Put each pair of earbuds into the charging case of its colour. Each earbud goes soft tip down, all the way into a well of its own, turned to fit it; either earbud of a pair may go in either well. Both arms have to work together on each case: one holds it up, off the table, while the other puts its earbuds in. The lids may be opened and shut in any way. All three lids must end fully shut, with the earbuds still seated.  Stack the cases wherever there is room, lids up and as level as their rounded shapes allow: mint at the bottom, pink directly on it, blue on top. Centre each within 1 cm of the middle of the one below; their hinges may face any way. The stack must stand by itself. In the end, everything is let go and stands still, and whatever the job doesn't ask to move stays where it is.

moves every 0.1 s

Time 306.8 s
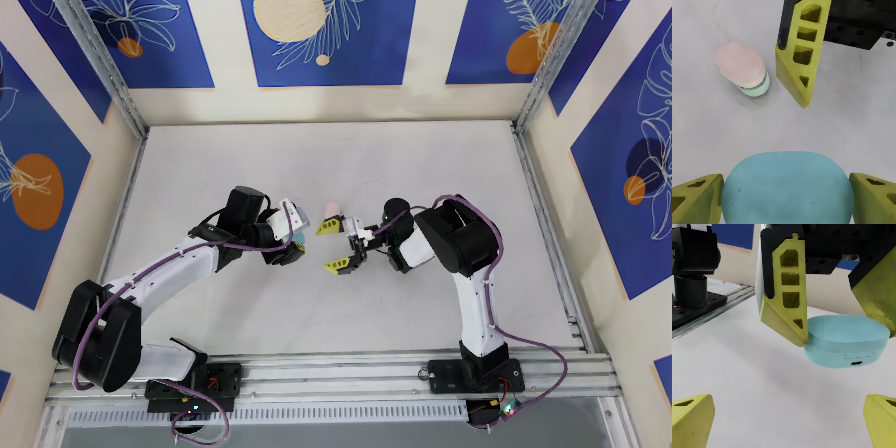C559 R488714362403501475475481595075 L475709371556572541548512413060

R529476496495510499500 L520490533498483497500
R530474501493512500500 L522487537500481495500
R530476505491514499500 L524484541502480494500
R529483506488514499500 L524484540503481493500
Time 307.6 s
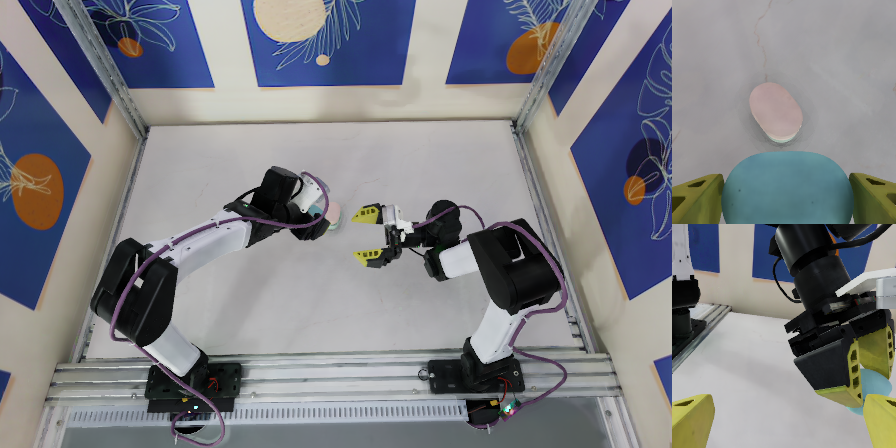C559 R506697362400498496496487599075 L486710386548573549572499430060

R516508495483503497500 L515487523507492495500
R510510495486501498500 L514489521508494496500
R505511495488500498500 L513490518508495496500
R502513496489499498500 L513493516508496497500
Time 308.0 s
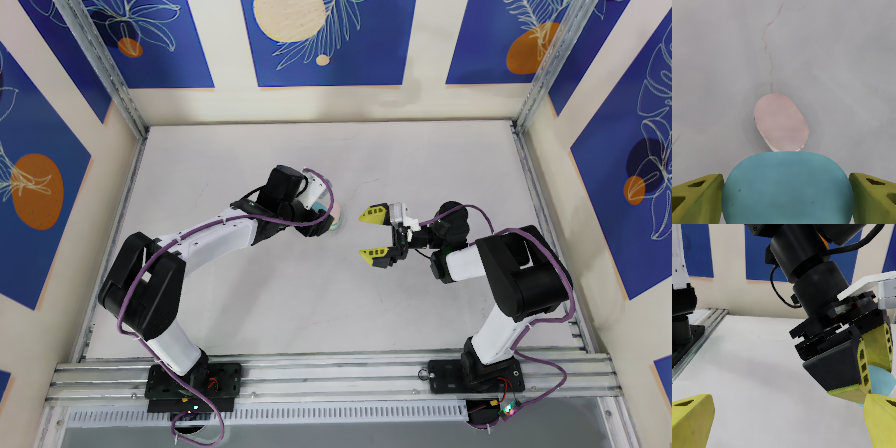C559 R508696362400498499499493600075 L487710389547572551575498434060

R502512496491499498500 L512495515508497497500
R502512496491499498500 L512496515508497498500
R502512496491499498500 L512497514508497498500
R502511497492499498500 L510495512508498498500
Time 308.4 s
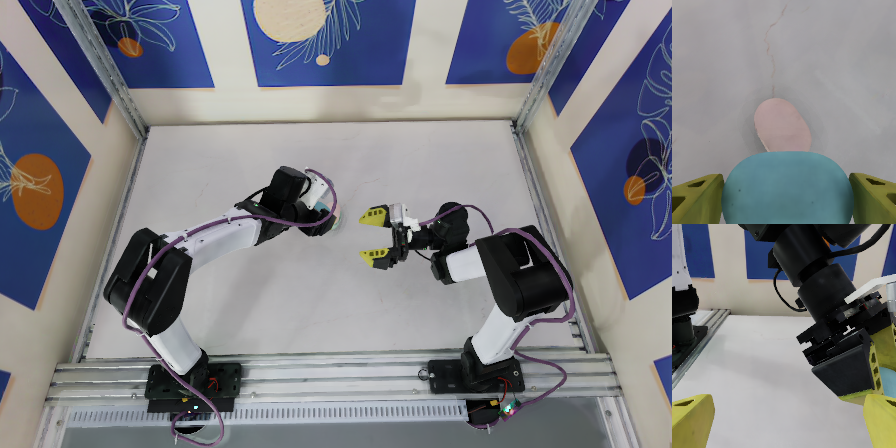C559 R509697362400499499499497600075 L488712390546572552577497436060

R501508498494499499500 L509493511507499498500
R500506499497499499500 L508492510507499498500
R500505499 L507492509507499498500
R500504500 L507492509507499499500
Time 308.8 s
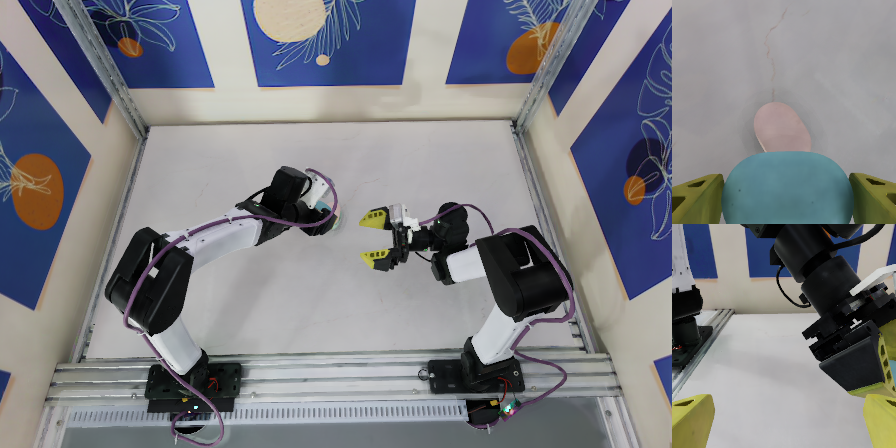C559 R509698361400500498498501600075 L489712391547571553577497436060

R500503500 L507493509507499499500
R500503500 L506494507506499499500
R500502500 L505496505504499499500
L502496504
